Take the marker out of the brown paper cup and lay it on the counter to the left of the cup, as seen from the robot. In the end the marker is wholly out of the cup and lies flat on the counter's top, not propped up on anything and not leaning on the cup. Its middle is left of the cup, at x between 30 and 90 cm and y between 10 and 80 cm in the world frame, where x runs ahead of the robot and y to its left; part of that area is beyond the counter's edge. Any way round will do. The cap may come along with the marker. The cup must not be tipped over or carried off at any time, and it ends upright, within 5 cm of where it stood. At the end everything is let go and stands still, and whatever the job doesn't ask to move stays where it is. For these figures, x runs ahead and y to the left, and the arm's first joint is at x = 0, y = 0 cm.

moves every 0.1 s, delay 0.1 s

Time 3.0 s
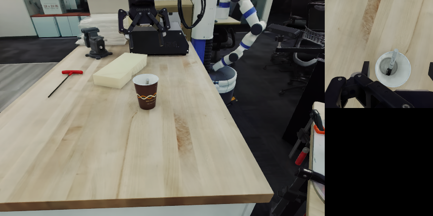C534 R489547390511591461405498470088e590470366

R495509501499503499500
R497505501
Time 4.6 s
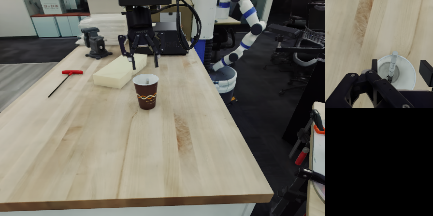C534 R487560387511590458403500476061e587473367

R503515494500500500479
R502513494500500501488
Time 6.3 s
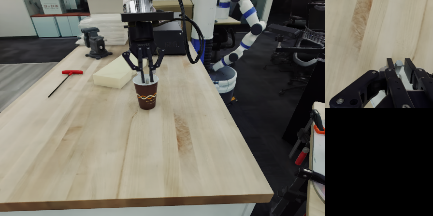C534 R489569383510590458403500476018e588472365

R500501500500500500487
R500500500500500500490
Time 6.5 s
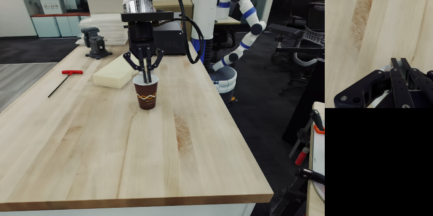C534 R489569383510590458403500476010e588472365

R500500500500500500490
R501500500500500500490
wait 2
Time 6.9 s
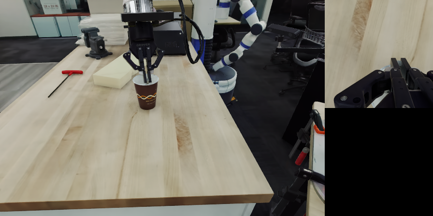C534 R489569383510590458403500476010e588472365

hold
hold
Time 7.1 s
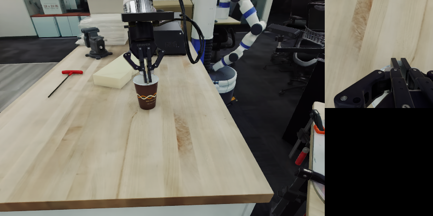C534 R489569383510590458403500476010e588472365

R500486500
R500472500
R500453500
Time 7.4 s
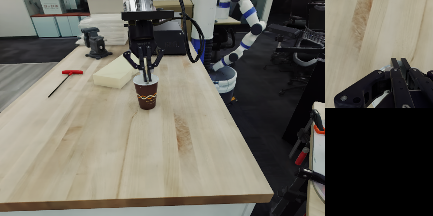C534 R489566383510590458403499475010e588471365

R500445500
R500445500
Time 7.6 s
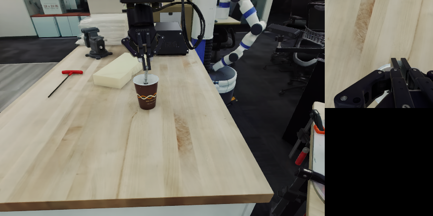C534 R489555383510590459403499475010e590469364

R501448500
R500472500
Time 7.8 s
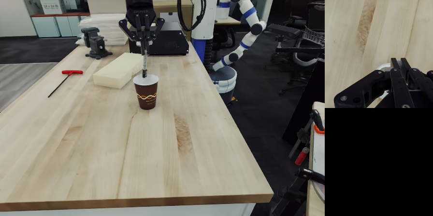C534 R489544383510590459403499475010e591467364

R500492500
R499505500
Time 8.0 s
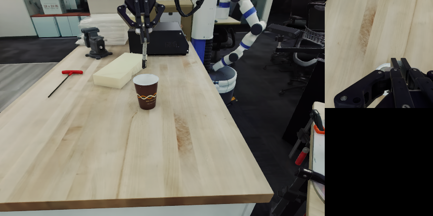C534 R489538383510590458403500475010e591467364

hold
R500498500
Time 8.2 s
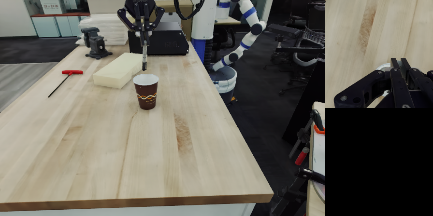C534 R489540383510590458403500476010e591467364

hold
hold
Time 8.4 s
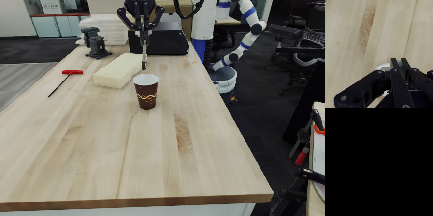C534 R489539383510590458403500475010e591467364

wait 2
R493501487506500501490
R487502475511500503490
